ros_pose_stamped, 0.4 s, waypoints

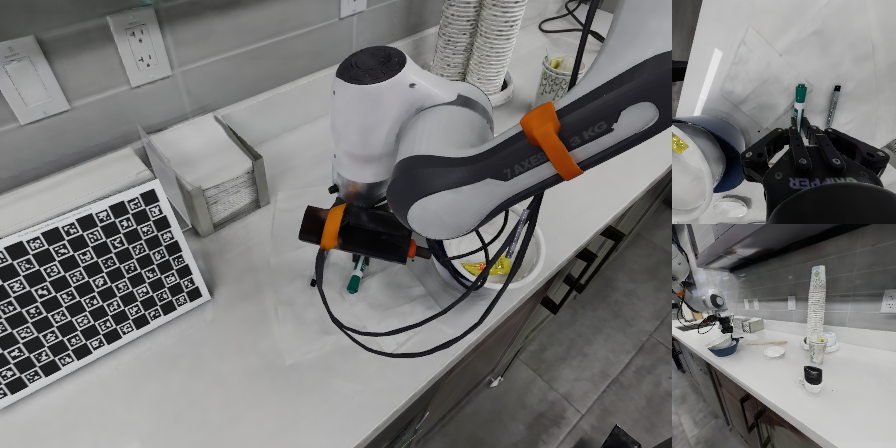R 576 294 34, 4 -8 -100, 81 59 -1, 16. Camera 262 607 590, 52 -43 -74, -62 -79 2
pose: {position: {x: 0.5764, y: 0.2939, z: 0.0345}, orientation: {x: 0.454, y: 0.890, z: -0.027, w: 0.037}}
gripper: {position: 0.0161}

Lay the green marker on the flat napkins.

pose: {position: {x: 0.5899, y: 0.2937, z: 0.0283}, orientation: {x: 0.460, y: 0.886, z: -0.029, w: 0.050}}
gripper: {position: 0.0001}
